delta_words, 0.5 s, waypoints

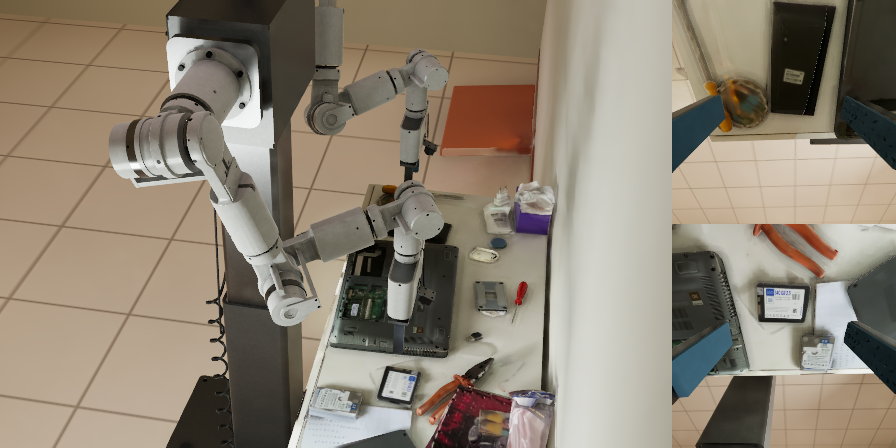R 131 1286 1462, 0 100 1, -22 1 -98, 94. L 186 1313 2051, -1 100 1, -23 0 -97, 94. Base. Camera 1453, 0 58 82, 100 0 0

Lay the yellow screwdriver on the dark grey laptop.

R right 0 L tipaway 0 B521493498
